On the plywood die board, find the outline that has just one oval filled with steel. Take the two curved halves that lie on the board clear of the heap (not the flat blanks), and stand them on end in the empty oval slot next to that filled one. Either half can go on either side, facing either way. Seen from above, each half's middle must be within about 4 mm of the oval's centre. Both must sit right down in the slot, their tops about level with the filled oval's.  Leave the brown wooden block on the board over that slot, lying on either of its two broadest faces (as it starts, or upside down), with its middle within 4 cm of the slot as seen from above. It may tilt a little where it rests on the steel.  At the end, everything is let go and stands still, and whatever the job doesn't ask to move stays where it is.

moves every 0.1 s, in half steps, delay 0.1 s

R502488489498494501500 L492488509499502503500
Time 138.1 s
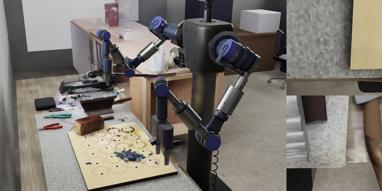C520 R437675808496600500469499595089e475664844 L517690585502600500468500595090e571675597

R506476475498490501500 L486476515498502505500
R507456447496480506500 L471452531497504510500
R510440423494472508500e453466457 L459432546496506514500
R511444403491470510500e455466448 L449418554495508516500
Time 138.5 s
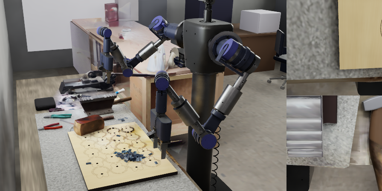C520 R439666797493600496455500589089e471661837 L511681592494600499471499596090e564673600

R512452392489468510500 L445412557496508518500
R515462383488468508500 L444408559496508518500
R515470377488470508500 L445408561494508519500
R517474376488472508500e486480441 L444410559494508519500
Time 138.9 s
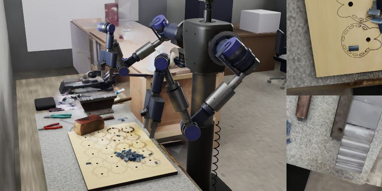C520 R441658773487598486436503577089e465656823 L500662605479598497478499597090e548665607

R517474376486472509500e486478448 L444408559494508519500e429444526
R515474378487470511500 L449414555496506518500
R517474378489470510500 L454422552495506516500
R517474378488472508500 L466444537496504512500
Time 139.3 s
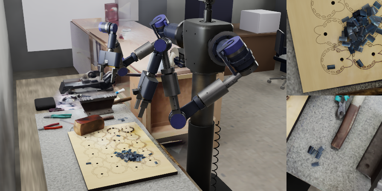C520 R444653747485595473420504560089e464652810 L489644617465594495483499599090e535655613

R517474378488472508500 L478464522498502507500
R517474378489472510500 L490482508
R519474377487472511500 L497496499
R518476386488472508500
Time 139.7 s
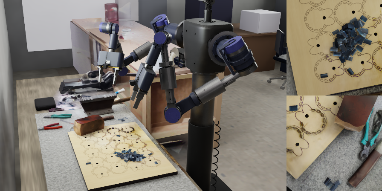C520 R447648723484591462410503544089e464649799 L486639620462593495485499599090e531651616

R517478395490474508500
R512484424493482504500e521492450
R509490452494490502500e524500460
R507494478
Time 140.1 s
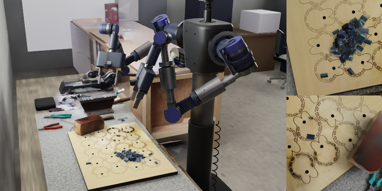C520 R449643703486587453404500528089e467646789 L486639620463593495485499599090e531651616

R504498494
hold
hold
L506512500497508499460
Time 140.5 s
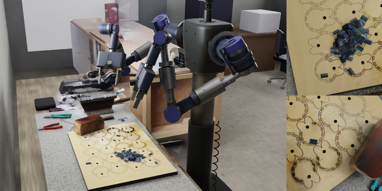C520 R450643702486587452404500527089e468646788 L486639620463593495484499599090e532652615

L512524498497518497460
L523550494498534494460
L533570493496546493466
L541584490494552489482
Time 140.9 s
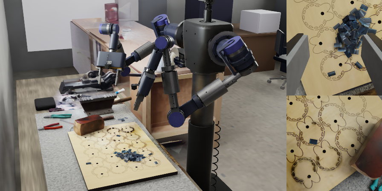C520 R450643702487587452404500527089e468646788 L489646619464593500505502600032e537656613

L543592490494558489495
L545594489494558489500e573564534
L547594495496556489500
L545594491496558489500
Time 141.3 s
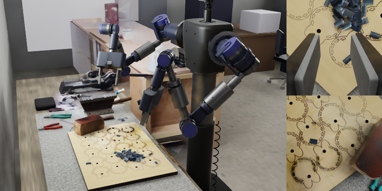C520 R450643702487587452404500527089e468646788 L500668617475596510553505584022e555670611

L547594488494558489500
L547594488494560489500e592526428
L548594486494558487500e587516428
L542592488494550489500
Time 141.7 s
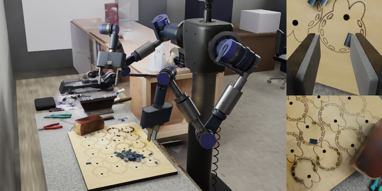C520 R450643702487587452404500527089e468646788 L509688615488598514586503551022e573676601

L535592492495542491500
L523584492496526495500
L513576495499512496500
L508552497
